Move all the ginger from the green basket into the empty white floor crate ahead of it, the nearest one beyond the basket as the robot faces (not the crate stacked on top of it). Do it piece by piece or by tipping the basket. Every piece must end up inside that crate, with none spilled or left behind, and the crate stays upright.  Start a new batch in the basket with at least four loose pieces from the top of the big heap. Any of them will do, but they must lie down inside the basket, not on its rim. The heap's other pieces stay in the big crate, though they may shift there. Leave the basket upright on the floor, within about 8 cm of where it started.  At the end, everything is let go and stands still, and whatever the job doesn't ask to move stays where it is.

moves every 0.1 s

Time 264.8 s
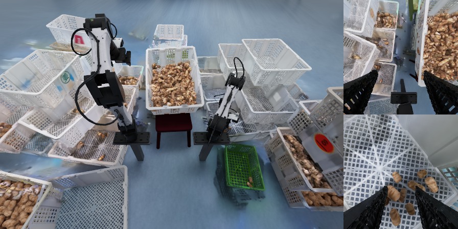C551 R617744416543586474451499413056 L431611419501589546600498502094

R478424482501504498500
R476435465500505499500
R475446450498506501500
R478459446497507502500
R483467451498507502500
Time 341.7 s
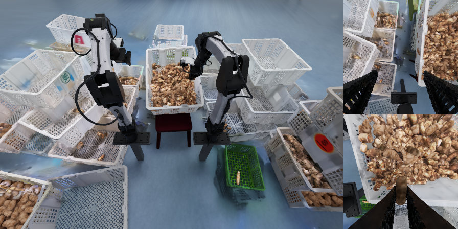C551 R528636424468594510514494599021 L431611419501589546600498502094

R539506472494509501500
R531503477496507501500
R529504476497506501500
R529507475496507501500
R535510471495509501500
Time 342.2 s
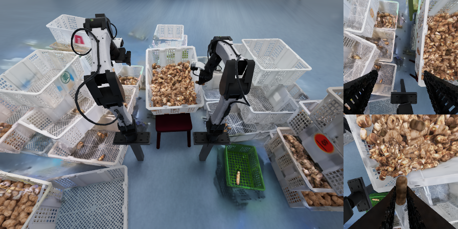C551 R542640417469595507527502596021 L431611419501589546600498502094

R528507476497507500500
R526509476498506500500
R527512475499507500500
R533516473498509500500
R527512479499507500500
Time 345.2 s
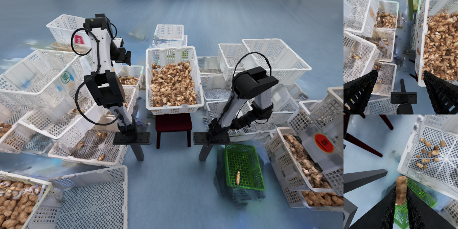C551 R596694374471594519586517548021 L431611419501589546600498502094

R519532477499506495500
R520537472499509496500
R515530476498507496500
R515529477498506495500
R517530476498506494500
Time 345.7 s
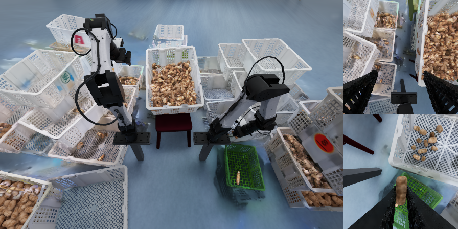C551 R603704368475594523591515538021 L431611419501589546600498502094

R518535471498509495500
R516528476498507495500
R518527477497506493500
R522528475497506492500
R524534471497508493500
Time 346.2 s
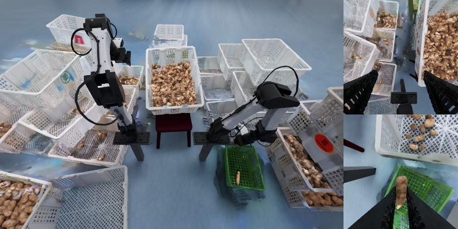C551 R607717359481594527596513524021 L431611419501589546600498502094

R522528474497506493500
R521528475497506492500
R519530475496506492500
R519536471496507493500
R516529476496505494500
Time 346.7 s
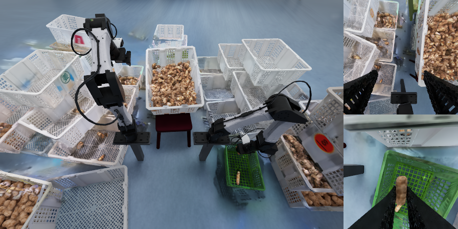C551 R613728351488595529599509513021 L431611419501589546600498502094

R515530478496505494500
R513534480496504494500
R509540479496505495500
R506534482497504495500
R506529487497503495500
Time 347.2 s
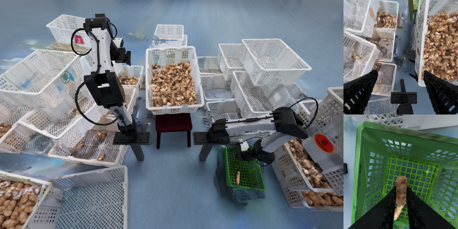C551 R615743345494596529600505505021 L431611419501589546600498502094

R507525491496501495500
R506524493497500496500
R502521495497501497500
R501516495497501498500
R501513496497501498500
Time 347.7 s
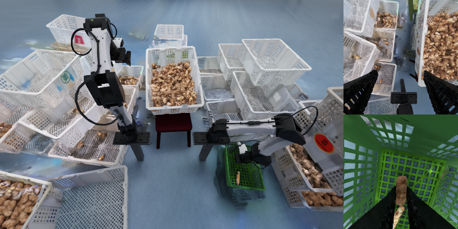C551 R617751344497596528600502504021 L431611419501589546600498502094

R501512496
R500512497
R498512498
R497511498
R497510498
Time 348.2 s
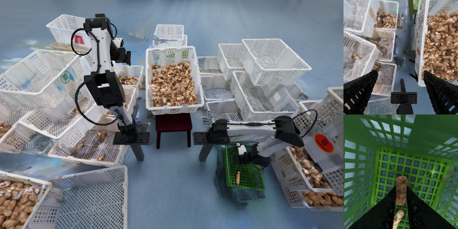C551 R617754344498596528600501504021 L431611419501589546600498502094

R498507497
R498505497
R498503497
R497503498
R496503498
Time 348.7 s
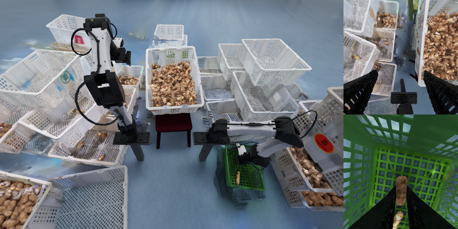C551 R618755344499596527600500504021 L431611419501589546600498502094

R496503498
R496502498
R496501498
R496501499
R497500499
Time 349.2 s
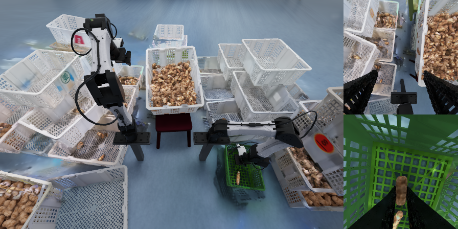C551 R618756343499597526600500503021 L431611419501589546600498502094

R498500500
R497500500
R497500501
R498500501
R498500501
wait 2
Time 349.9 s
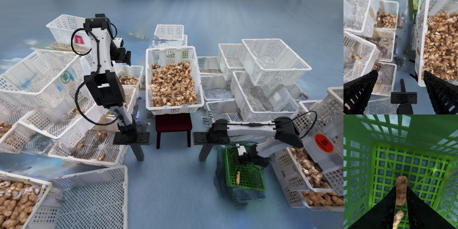C551 R618756343499597525600500503021 L431611419501589546600498502094

R500490500501500501525
R501480498501500501525
R502457501500500502515
R506435503500500502500
R507423510498500503500
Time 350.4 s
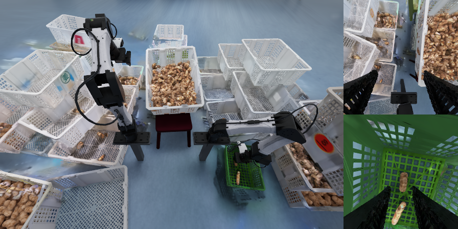C551 R617745343498597525600501502045 L431611419501589546600498502094

R501423518498501505500
R486429530498501510500
R473433536498503514500
R466436537497505515500
R466436537495506514500
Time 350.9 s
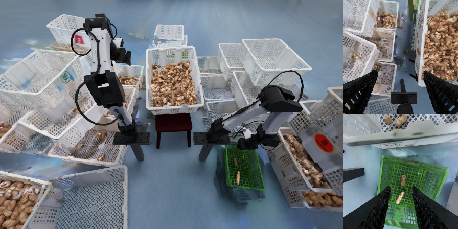C551 R615718355493597521600506504045 L431611419501589546600498502094

R462438537494508514500
R459439537493510514500
R457440536492512513500
R455440534491513512500
R455440532491514511500
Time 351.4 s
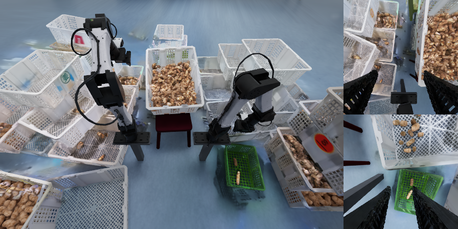C551 R604697372486598515599514498045 L431611419501589546600498502094

R457438530491515510500
R461436530492516508500
R463435530493516505500
R459436529493517505500
R456437527494517505500
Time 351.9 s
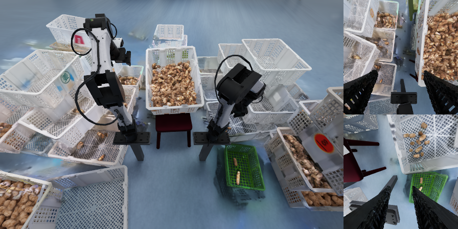C551 R591678385483598510597518487045 L431611419501589546600498502094

R453439526494517505500
R451440526495516505500
R448443526496515505500
R446446526497515505500
R449453522498514505500
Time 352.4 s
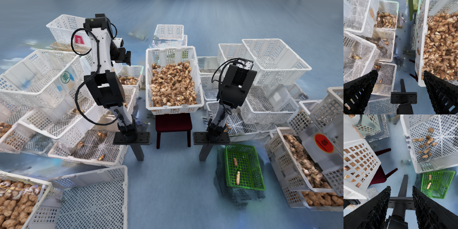C551 R572658401481598506595519476045 L431611419501589546600498502094

R454459519498513505500
R459465516498512505500
R470473511498510504500
R470476512499508504500
R467476515499508503500
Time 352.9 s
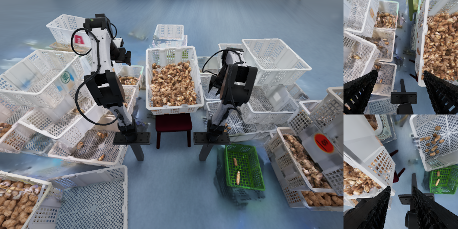C551 R559649407480598504592520467045 L431611419501589546600498502094

R461474520500506503500
R470477516501505503500
R471479515501506502500
R468479516501506502500
R460477521502505501500
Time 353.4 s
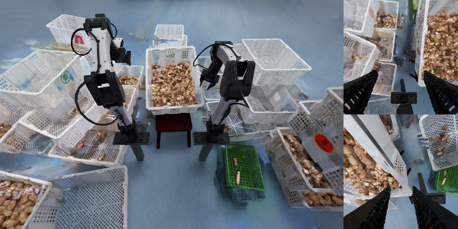C551 R545645415479598504591521464045 L431611419501589546600498502094

R470480516502505501500
R472482516502506500500
R471483519503506500500
R464482524504505499500
R473484518504504499500
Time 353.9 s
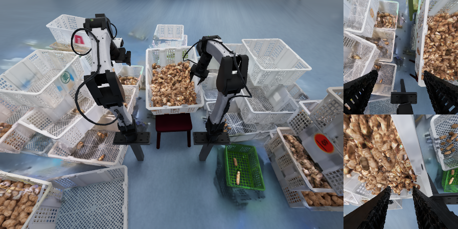C551 R531642422478598503590521461045 L431611419501589546600498502094

R475486520506506498500
R473487523507506498500
R465487529508506498500
R472487526508505499500
R473489527509505499500
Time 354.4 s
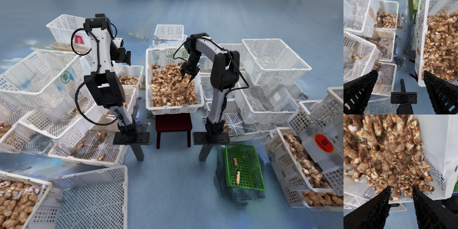C551 R520643428481598504588518457045 L431611419501589546600498502094

R471490529510506498500
R464490533511505498500
R469491529511504499500
R475494525510505500500
R480495522509505500500
